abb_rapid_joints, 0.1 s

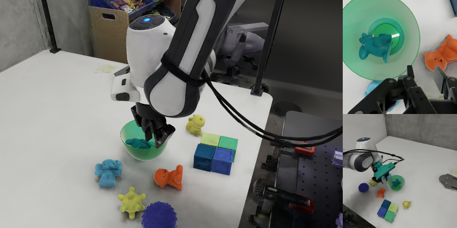R joints 25 29 -20 -133 6 164 -67, 524 0 127, 5 -13 -99, -93 35 -10, 35. Camera 259 519 640, 31 -75 -59, -93 -38 0
MoveAbsJ [24.7,29.3,-20.5,-133.5,6.1,163.6,-67.0], vmax, fine, tool0;
g_MoveTo 35.1;

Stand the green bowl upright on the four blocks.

MoveAbsJ [19.4,26.8,-17.1,-139.3,9.0,172.2,-70.0], vmax, fine, tool0;
g_MoveTo 36.1;
